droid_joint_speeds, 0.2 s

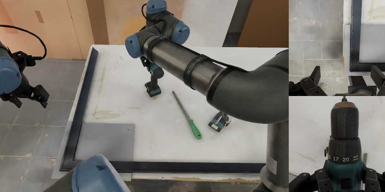R joints -54 -118 -75 -77 90 11, 629 -17 190, -1 0 -100, 40 -92 0, 51. L joints -49 -69 -115 -86 90 40, 339 426 280, 0 -1 -100, 0 -100 1, 87. Camera -49 21 867, 60 1 -80, 1 -100 0

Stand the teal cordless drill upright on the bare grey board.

[0.00, 0.00, 0.00, 0.00, 0.00, 0.00, 0.88, 0.00, 0.00, 0.00, 0.00, 0.00, 0.00, 0.00]
